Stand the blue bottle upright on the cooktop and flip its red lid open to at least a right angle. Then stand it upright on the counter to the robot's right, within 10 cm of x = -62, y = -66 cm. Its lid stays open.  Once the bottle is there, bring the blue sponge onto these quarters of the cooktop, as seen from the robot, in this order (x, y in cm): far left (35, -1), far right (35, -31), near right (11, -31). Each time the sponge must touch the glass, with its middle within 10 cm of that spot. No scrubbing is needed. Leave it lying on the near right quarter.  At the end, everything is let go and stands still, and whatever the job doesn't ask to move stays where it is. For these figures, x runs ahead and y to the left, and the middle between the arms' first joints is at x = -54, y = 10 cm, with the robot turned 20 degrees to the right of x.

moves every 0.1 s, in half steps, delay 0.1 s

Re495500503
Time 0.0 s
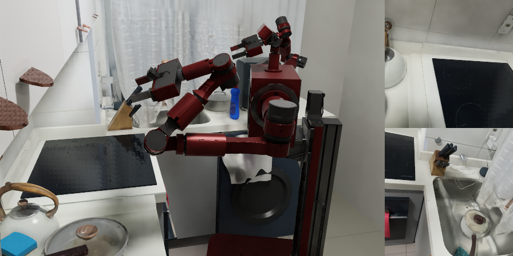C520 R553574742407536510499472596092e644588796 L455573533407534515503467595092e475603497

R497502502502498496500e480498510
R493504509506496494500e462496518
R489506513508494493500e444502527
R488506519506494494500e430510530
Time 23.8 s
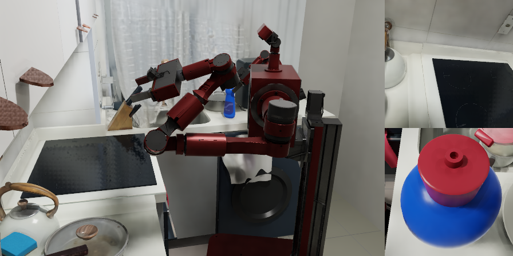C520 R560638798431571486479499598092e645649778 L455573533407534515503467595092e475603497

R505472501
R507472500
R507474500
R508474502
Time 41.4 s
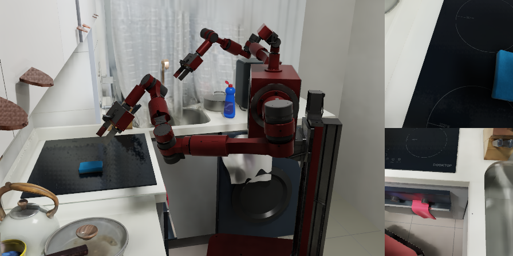C520 R479607738434570474469506595092e584580806 L410636584439573470456500590092e478616540

L509480483e496494489
L501496497
hold
hold
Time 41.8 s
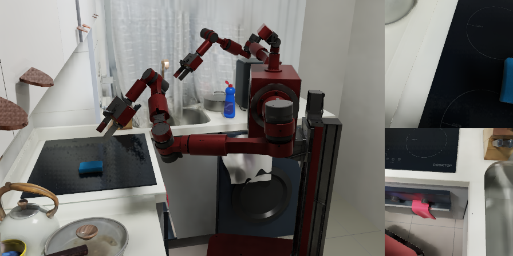C520 R479607738434570474469506595092e584580806 L413629577439573468454500589092e477614536

hold
R493500500e495498499
R474500499501502502500e476496495
R446502495504506502500e452492489
R420504487507506503500e424488482
R398506477508506505500e405490473
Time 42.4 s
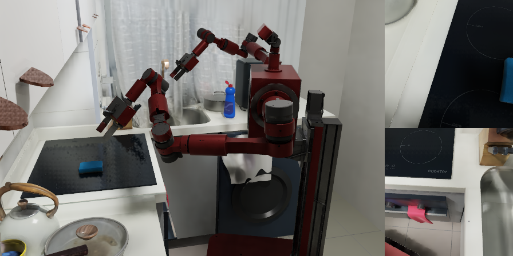C520 R474607737432570477472504596092e579579805 L413629577439573468454500589092e477614536

R379512465507506508500e386494461
R366522447507506508500e372502449
R356530430507506508500e360512432
R352540409506504510500e354524415
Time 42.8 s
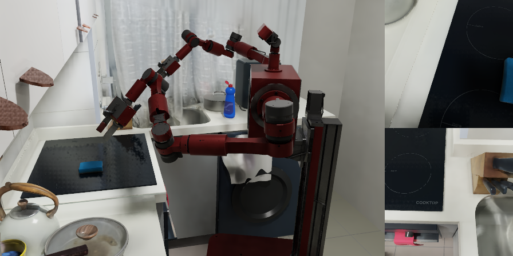C520 R445610729427567485478497597092e552578794 L413629577439573468454500589092e477614536

R355552386504504511500e356538399
R365562367503504510500e362550382
R378572347502502511500e372562367
R393582329499500510500e387574353
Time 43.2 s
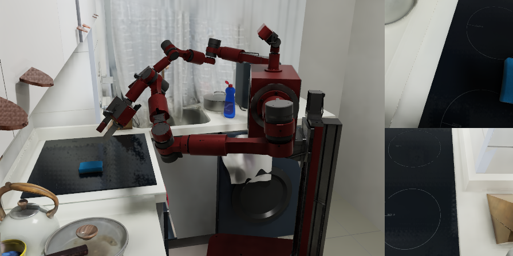C520 R418618710422562490482493598092e526584776 L413629577439573468454500589092e477614536

R415590318498500508500e405580345
R439592308496500509500e427584339
R463590305495498508500e448582338
R484586309496496505500e467578340
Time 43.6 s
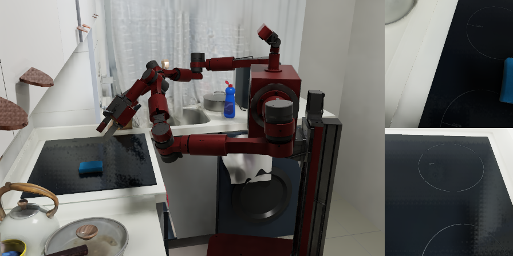C520 R398638668417555490484494598092e506602741 L413629577439573468454500589092e477614536

R503578317496496505500e484572349
R517570329493496504500e498562359
R526560345495496503500e509552374
R531548368497498502500e514540391
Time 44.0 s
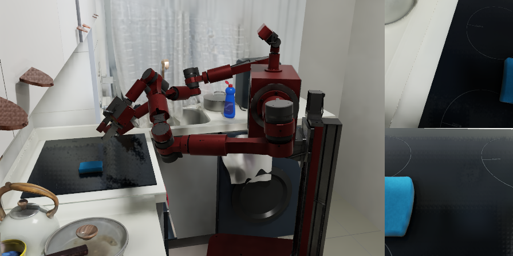C520 R398653632415551486482497598092e502616711 L413629577439573468454500589092e477614536

R531536393497498502500e516530414
R527524424497498502500e514522441
R517514455e508512467
R506504483e504504488
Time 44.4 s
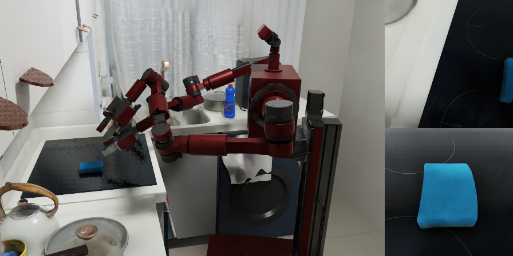C520 R404660613415549483481499598092e505622695 L413629577439573468454500589092e477614536

hold
hold
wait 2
R493510500e501502497
R476532498500498500500e505508485
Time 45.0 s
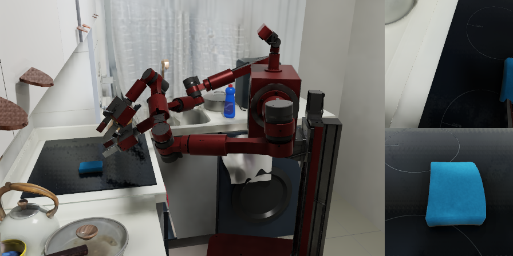C520 R404660611415549483481500598092e506623692 L413629577439573468454500589092e477614536

R461558497500496500500e510512471
R461574497e513514464
R469572500500496500500e513514464
R484550500e510510478
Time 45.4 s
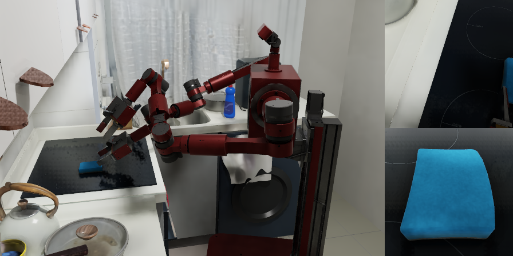C520 R397671612415549482479500598092e507625688 L413629577439573468454500589092e477614536

R494520501e504502491
hold
hold
hold
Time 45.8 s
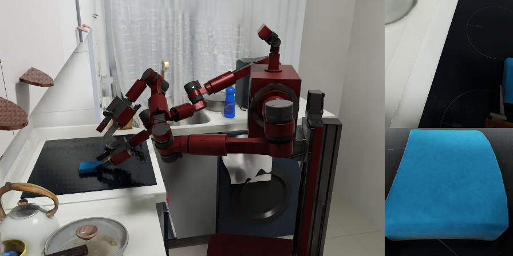C520 R395677612415549481478499597092e508626685 L413629577439573468454500589092e477614536

hold
R502500499500500500493
R500500500500500500493
R500500500500500500487
R500500500500500500487
